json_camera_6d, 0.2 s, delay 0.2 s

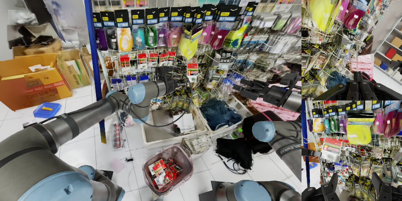R 422 -81 597, -61 -43 66, 79 -42 45, 72. L 186 -105 647, 81 -28 51, 57 16 -81, 2. Camera 1274, 2 -66 -75
{"right": {"position": [0.422, -0.081, 0.597], "rotation": [-0.081, -0.798, -0.597, 0.786, -0.420, 0.455], "gripper": 0.072}, "left": {"position": [0.186, -0.105, 0.647], "rotation": [-0.140, -0.947, -0.288, 0.566, 0.162, -0.808], "gripper": 0.002}}

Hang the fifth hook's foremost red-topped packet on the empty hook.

{"right": {"position": [0.416, -0.084, 0.597], "rotation": [-0.078, -0.773, -0.630, 0.766, -0.451, 0.459], "gripper": 0.073}, "left": {"position": [0.187, -0.110, 0.652], "rotation": [-0.170, -0.927, -0.334, 0.439, 0.232, -0.868], "gripper": 0.000}}
